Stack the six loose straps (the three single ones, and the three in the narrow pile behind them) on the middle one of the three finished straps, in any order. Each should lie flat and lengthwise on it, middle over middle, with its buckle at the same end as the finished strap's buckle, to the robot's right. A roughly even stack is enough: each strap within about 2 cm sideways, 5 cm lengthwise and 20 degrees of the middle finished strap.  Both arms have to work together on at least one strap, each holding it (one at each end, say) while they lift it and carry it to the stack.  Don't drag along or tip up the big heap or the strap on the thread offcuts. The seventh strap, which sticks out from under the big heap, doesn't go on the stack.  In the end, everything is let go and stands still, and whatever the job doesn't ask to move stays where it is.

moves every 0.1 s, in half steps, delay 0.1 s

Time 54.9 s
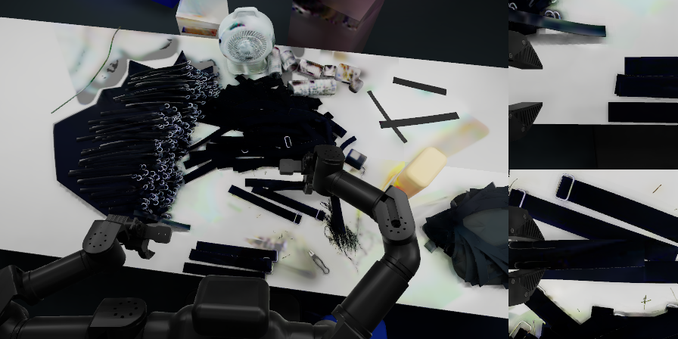C567 R553793357500600500505500600035e589690289 L411787299501600500486501401042e354702243

R449498458500500500490
R447496456
R444496454500500502490
R445496456
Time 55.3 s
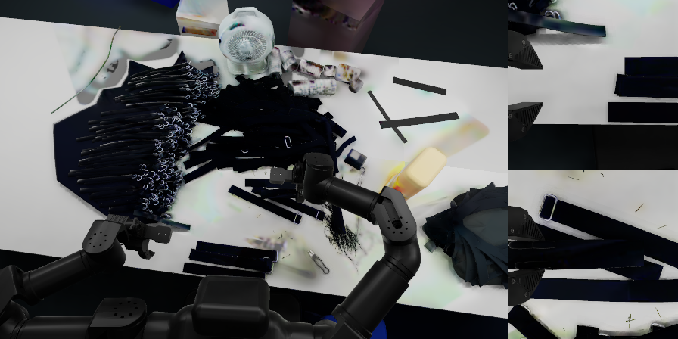C567 R543793348500600500506500600035e589690289 L411787299501600500486501401042e354702243

R445498456500500500490
R444500452500500500490e491520509
R442500452e491524509
R442502450500502502490
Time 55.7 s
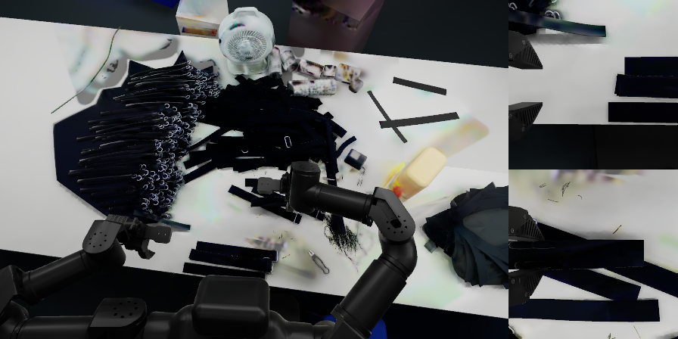C567 R533793338501600500508500600035e587692291 L411787299501600500486501401042e354702243

R442502452
R442500452
R442500452498500502490
R444500452
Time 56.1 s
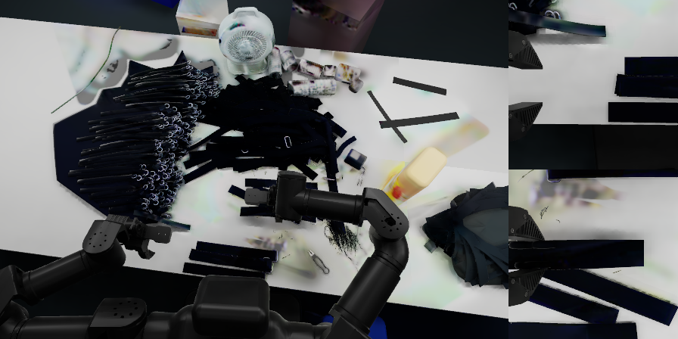C567 R523793329501600500510500600035e582696294 L411787299501600500486501401042e354702243

R442502452
R442502452500502502490e464510518
R442500452e460502519
R449496462
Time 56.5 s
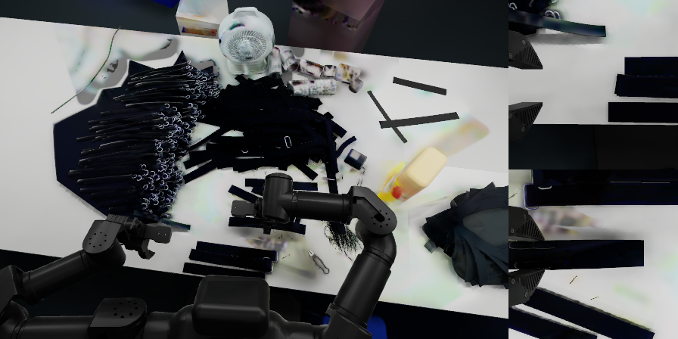C567 R512794319501600500511500599035e576700297 L411787299501600500486501401042e354702243

R447500458
R444502454498502502490
R446502454e453466513
R449502456500502500490e451454514
